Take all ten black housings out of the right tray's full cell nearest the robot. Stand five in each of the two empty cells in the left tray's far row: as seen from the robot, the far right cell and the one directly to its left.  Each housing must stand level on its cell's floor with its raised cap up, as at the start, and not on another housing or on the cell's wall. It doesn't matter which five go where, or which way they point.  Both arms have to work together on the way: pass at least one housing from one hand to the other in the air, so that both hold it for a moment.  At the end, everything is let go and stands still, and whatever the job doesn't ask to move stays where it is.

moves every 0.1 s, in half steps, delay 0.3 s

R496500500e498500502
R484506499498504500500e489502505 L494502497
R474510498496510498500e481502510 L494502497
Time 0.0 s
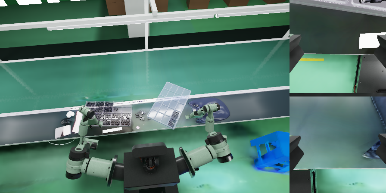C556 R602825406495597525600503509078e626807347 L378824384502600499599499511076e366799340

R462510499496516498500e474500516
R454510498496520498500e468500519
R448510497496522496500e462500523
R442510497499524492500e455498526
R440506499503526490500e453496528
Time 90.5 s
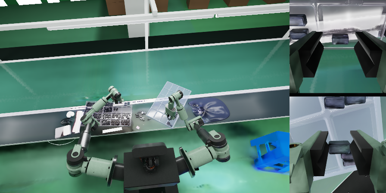C556 R549825409507600502571496429026e585794372 L424826454501597524400500503037e377761375

R462496545500508498500e462462519
R476496526e477478510
R491498509e490490503
hold
hold
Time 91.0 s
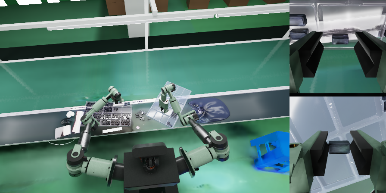C556 R536824425507600500564495423026e573783378 L424826454501597524400500503037e377761375

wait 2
L552498499502510498500e520496506
L688488483507540493500e578478521
L832474444509574491500e646454531
L729478453507550495500e605466520
L743474418509556495500e618456509
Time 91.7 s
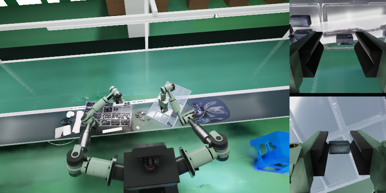C556 R536823426507600500563495423026e572782379 L432826454503597524400500509037e382759376

L810478360512578497500e663436499
L719480392506552497500e617454495
L647490403506540501500e590464486
L618496416508536503500e576468485
L575494445504520498500e545482490
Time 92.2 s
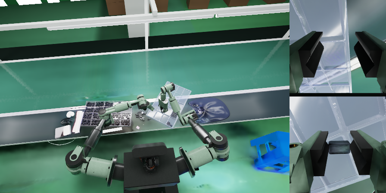C556 R536823426507600500563495423026e572782379 L507820430524594524423503564037e416748379

L511498493
hold
hold
hold
hold
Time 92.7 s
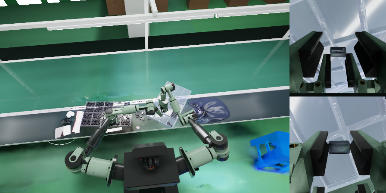C556 R536823426507600500563495423026e571782379 L524819417527594523436500577037e427743377

R489486491
R478472482
R474472480
R476476480
R481482486
R487488491
R492494495
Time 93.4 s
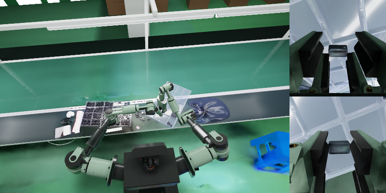C556 R532819423507600500563495423026e568780378 L524819417527594523436500577037e427743377

R496498498
hold
hold
hold
hold
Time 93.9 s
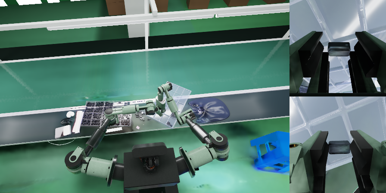C556 R529817421507600500563495423026e566779378 L524819417527594523436500577037e427743377

L500502500500500502495
L502500500500500500495
L502500498500502500495
L500500500500500500491
L500500500500500500491
L500500500500500500491
L500500500500500500491
L500500498500500500495
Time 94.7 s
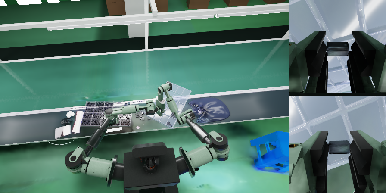C556 R529817421507600500563495423026e566779378 L524819417527594523436500576028e427743377

R500500498500500500514 L500500500500500500495
R500498498500500500513 L500500500500500500495
R504494502498500500510 L500500500500500500506
R505492507
R524474522
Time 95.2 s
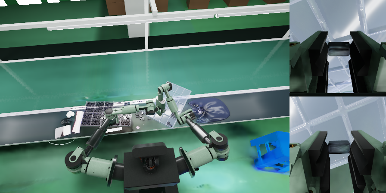C556 R529816421507600500563495423032e566779379 L524819417527594523436500577025e427743377

R545458536
R532472525
R507492507
hold
hold
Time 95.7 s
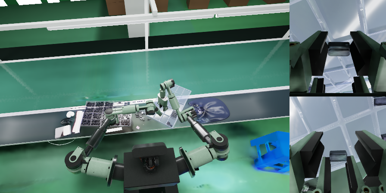C556 R534811425507600500563495423037e568776382 L524819417527594523436500577025e427743377

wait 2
L479502514498494500500e486508503
L419508555494478497500e443528511
L336520601492458497500e388552514
L253532632492440499500e345570506
L189544632492428501500e320580490
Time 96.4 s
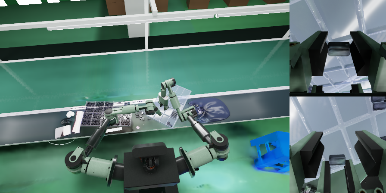C556 R535810426507600500563495423037e569775383 L521819420527594523433501574025e423745378

L301530572494456501500e389548488
L288530551496456504500e390542476
L220528551497442506500e359548459
L292524531499460508500e402532469
L346514512499470506500e430520472
